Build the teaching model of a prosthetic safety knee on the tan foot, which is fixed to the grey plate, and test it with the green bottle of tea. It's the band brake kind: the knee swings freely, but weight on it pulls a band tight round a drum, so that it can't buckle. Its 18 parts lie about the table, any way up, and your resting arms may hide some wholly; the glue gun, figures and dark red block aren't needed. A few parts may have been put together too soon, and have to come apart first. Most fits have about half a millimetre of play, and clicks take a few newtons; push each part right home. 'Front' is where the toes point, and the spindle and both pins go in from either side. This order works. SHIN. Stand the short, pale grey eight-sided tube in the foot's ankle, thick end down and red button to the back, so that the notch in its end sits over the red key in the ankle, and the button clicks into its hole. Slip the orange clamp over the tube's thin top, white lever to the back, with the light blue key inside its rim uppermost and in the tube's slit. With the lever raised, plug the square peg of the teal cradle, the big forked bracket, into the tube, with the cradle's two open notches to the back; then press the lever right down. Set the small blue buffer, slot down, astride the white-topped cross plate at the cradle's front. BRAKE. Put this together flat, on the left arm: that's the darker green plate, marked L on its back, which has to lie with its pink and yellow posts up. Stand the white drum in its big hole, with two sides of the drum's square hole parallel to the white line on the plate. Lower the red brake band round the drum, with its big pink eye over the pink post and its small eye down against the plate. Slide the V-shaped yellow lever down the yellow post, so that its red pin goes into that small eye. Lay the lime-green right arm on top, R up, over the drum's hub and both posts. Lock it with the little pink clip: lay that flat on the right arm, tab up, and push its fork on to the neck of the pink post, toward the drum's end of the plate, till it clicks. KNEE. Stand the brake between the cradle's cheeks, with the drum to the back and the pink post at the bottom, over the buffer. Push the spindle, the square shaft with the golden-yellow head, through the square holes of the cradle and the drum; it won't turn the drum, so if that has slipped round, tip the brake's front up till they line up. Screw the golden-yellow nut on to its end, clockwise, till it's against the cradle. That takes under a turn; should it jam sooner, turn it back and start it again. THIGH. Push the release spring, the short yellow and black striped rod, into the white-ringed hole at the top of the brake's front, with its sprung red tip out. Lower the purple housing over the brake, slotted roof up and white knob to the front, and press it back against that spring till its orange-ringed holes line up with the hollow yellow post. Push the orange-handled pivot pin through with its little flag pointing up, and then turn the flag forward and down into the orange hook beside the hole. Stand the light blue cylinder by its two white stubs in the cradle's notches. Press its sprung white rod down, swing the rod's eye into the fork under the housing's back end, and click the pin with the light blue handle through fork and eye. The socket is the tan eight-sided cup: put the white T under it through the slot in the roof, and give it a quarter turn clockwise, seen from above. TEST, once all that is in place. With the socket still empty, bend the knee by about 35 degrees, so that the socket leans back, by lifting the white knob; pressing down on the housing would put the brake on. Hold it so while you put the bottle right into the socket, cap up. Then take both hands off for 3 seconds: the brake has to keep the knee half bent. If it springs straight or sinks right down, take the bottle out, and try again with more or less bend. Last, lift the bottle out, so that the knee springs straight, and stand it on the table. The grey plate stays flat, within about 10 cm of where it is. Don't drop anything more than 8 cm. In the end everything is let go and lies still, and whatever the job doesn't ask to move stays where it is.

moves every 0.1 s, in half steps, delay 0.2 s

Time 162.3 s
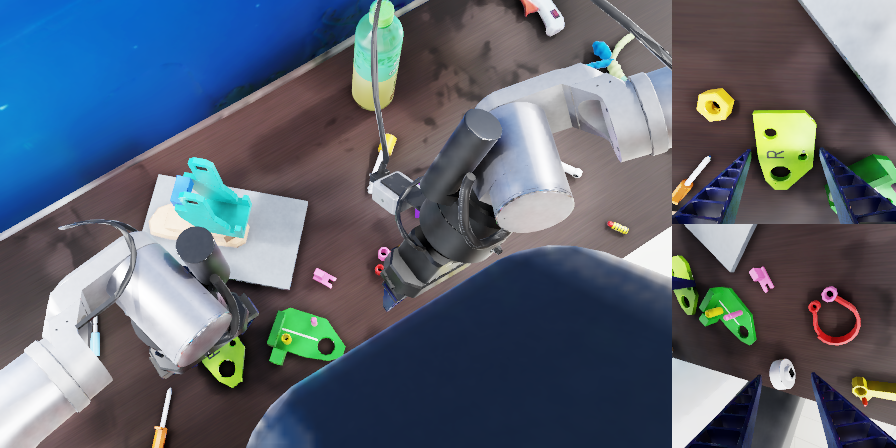C573 R522702288467592478576539551051e599605314 L463720275499600499581502559071e425626229

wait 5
R500502487508488493500 L502478501
R501504474516478485500 L504458502500498500500
R498500463517474484500 L510450511500492496500
R500500467518474482500 L515454514498486490500
R499500466519474484500 L522458519497478488500
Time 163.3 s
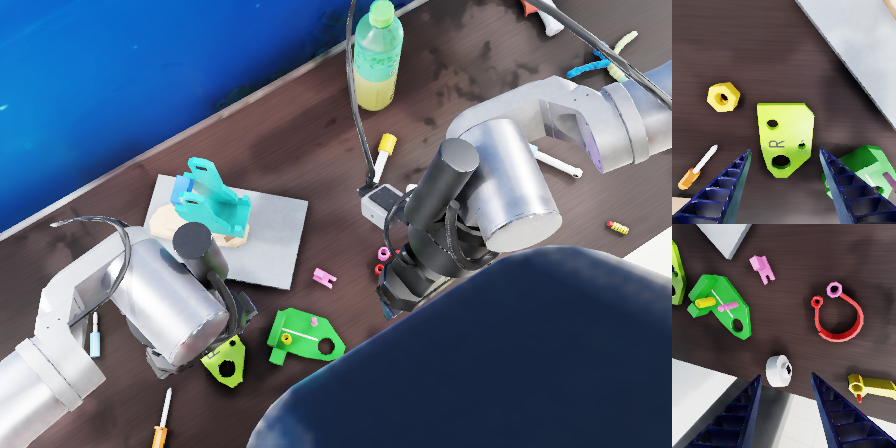C573 R522703285476595482573530561051e594608315 L463715274500600498580501560071e424624229

R499500466519474484500 L525462521498472486500
R499500479511484492500 L515478514500482491500
R496500485508486493500 L515482511500484491500
R502504486511486490500 L519480511496482489500
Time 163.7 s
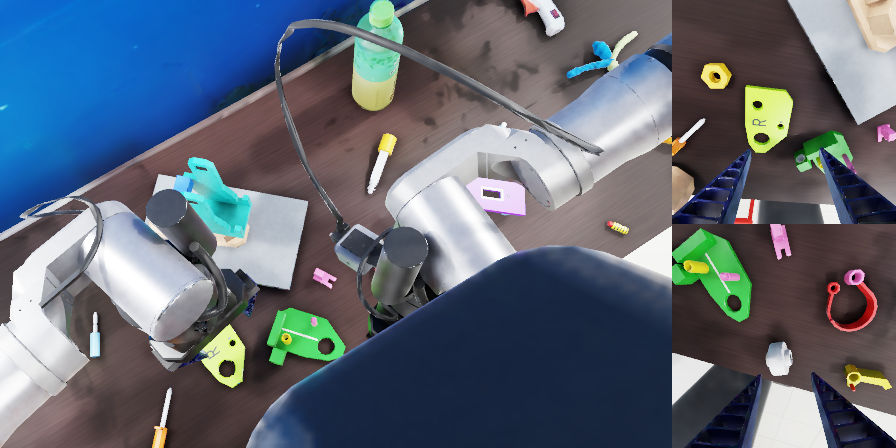C573 R523703279490599490565514575051e581613318 L467708277508600497570496571071e424622230

R498504481511486492500 L517480515498482490500
R501502489505492494500 L511488510499490493500e504510497
R498508495504496497500 L510490507499492493500e502510496
R499514497504496497500 L511492505498490495500
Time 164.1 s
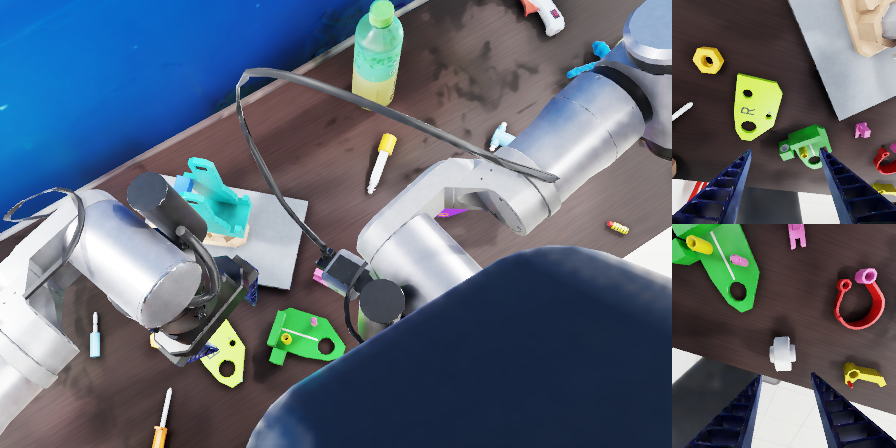C573 R523704276497600497557505582051e571616318 L470703280515599497561493579071e423622230

R502514496 L513490506500490496500
R501512498503498499500e496518494 L513490506500492496500
R500512496 L511492505498492495500
R498512495501498498500 L508492506498492495500
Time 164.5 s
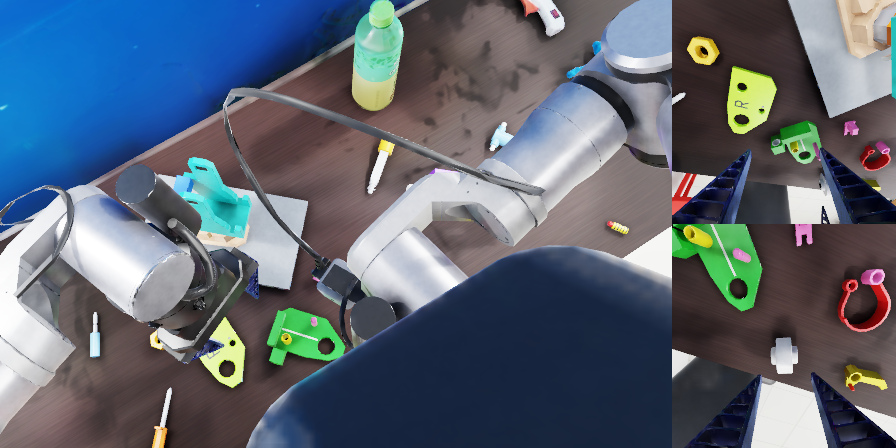C573 R523706275499600498555502583051e568618317 L472702281518598498556492583071e424623229

R499512497502498496500 L511492505498492495500
R501508498 L509494504
L505498503
hold
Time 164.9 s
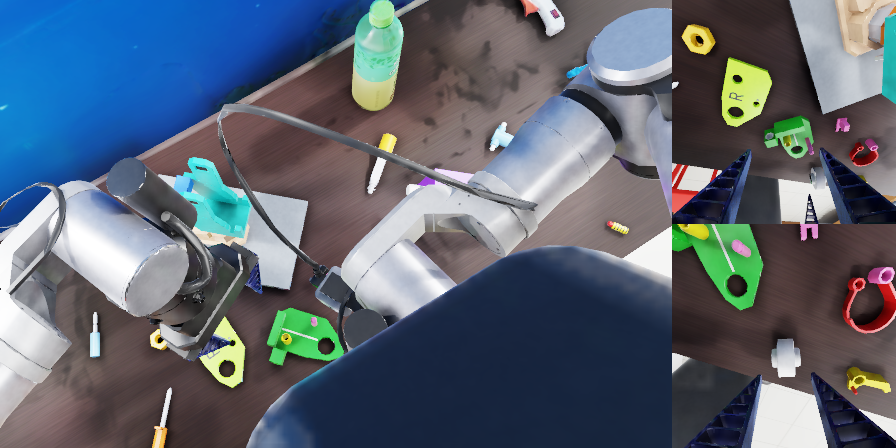C573 R523708274501600499554500584051e567621316 L474700282522598498551491586071e424623229

hold
hold
hold
hold
hold
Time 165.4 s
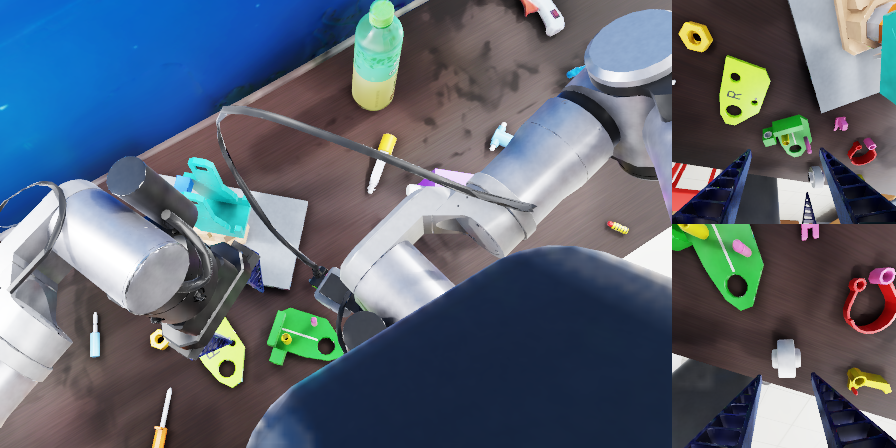C573 R523708274501600500554500584051e567621316 L474700282522597498550491586071e424623230

R499514502501498503500
R499524502
R503526499
R499514497
R500512496
R497514496
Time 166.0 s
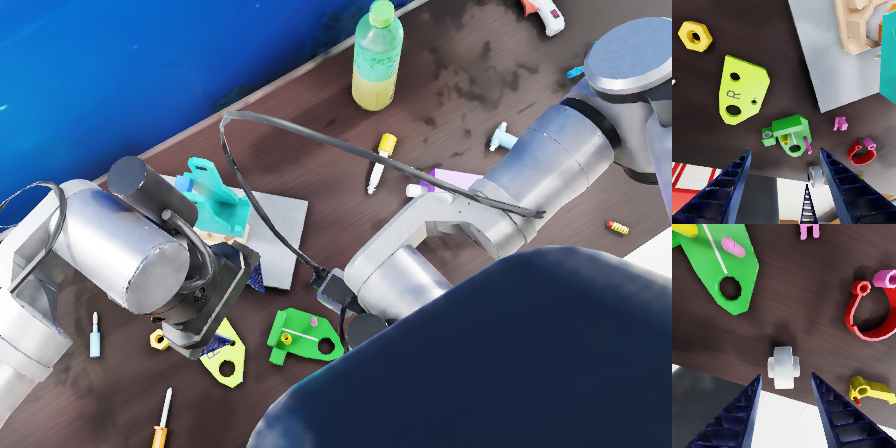C573 R523712275500600501553500585051e567623315 L474700282522597498550491586071e424623230

R499514497
R499512497
R499512497
R497512496
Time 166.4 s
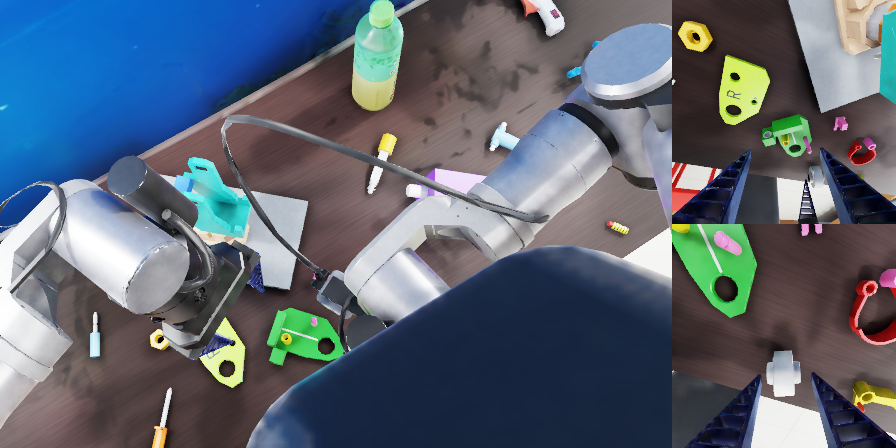C573 R523715275500600501553500585051e567624315 L474700282522597498550491586071e424623230

R497510496
R497506496500498500460
R499502497500498500460
R499500497499500502461
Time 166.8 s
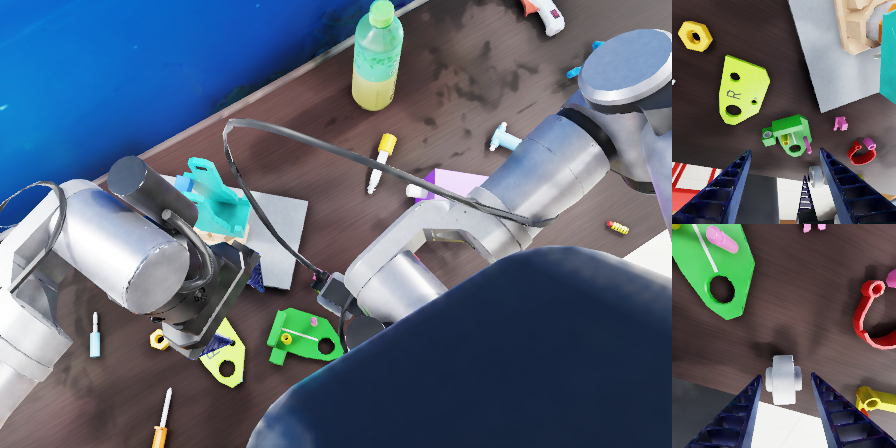C573 R523717275500600501553500585045e567625314 L474700282522597498550491586071e424623230

R498500499499500502469
R499500497500500500469
R499498497500500500469
R498500499
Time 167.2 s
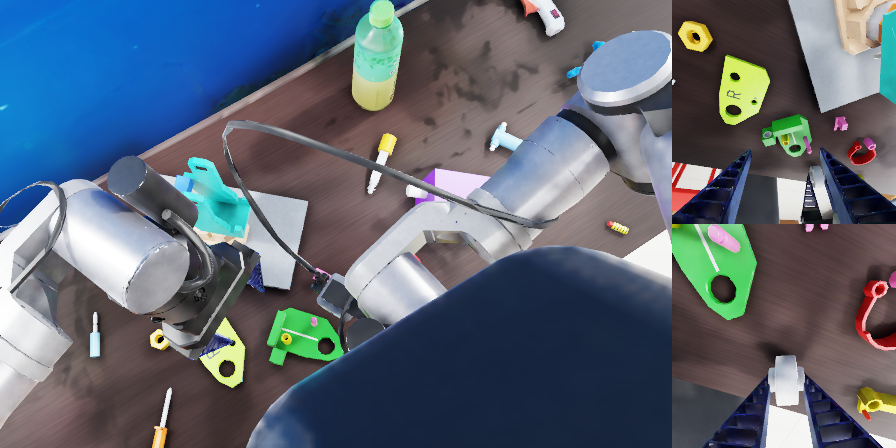C573 R523717275499600501553500585032e567625314 L474700282522597498550491586071e424623230

R500500500
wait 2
R499478502
R497456501498500504490
R489452508495506511490
R489460510490510515490
